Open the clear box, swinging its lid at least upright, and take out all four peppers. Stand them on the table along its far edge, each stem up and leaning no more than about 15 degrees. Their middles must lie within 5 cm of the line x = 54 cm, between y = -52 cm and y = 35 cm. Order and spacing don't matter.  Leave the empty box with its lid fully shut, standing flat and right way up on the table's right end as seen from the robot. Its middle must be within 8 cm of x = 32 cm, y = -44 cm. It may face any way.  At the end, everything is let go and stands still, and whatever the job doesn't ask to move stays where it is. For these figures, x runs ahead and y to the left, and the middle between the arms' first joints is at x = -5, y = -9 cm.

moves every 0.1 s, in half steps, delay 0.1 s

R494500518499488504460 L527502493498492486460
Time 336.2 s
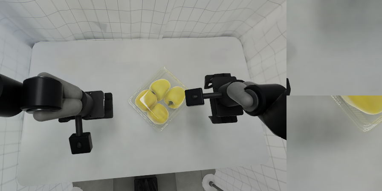C576 R561611270502600502493499600088e619524221 L471613262504600498401503490089e415555198

R490504537501476508460 L550504485497484473460
R497506549501474508460 L565510475496482465462e494496478
R496508544500474510460 L561516473495484467482e494498478
R494512540500474510461 L550520479495484469500
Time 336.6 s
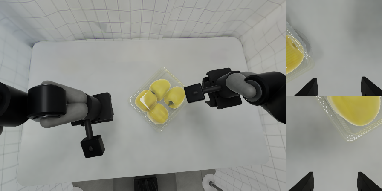C576 R558611277495600502476497597030e618523221 L481614260523597498405523480037e415556195

R492518536499474509477e491506516 L554524480495482467500
R490520535499474509500e490510520 L551530480496482468500
R490516537501474508500 L551532480496482468500
R488516538502472511500 L552536483496482465500
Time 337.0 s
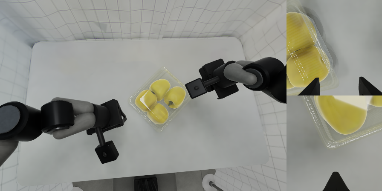C576 R557614284488599501457494590000e617525224 L492619256545589500415543468035e416561189

R492526531499472509500 L550538485496482465500
R495530524497476508500 L544542487496482468500
R492524521499480509500 L533542489495484472500
R493520517500484507500 L529534487495488477500
